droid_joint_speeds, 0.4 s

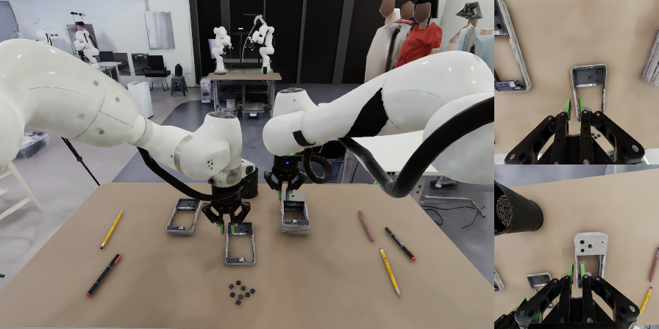R joints 14 32 13 -87 -10 121 34, 654 -118 80, 6 -1 -100, -5 -100 0, 14. L joints -20 21 -14 -108 8 129 -41, 526 57 47, 1 0 -100, 5 -100 0, 18. Camera -104 -9 585, 89 1 -46, 1 -100 0

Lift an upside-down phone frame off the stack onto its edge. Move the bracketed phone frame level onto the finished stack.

[0.01, 0.07, -0.01, -0.03, -0.02, 0.10, 0.06, 0.83, -0.01, 0.09, 0.03, -0.02, 0.02, 0.11, -0.01, 0.78]
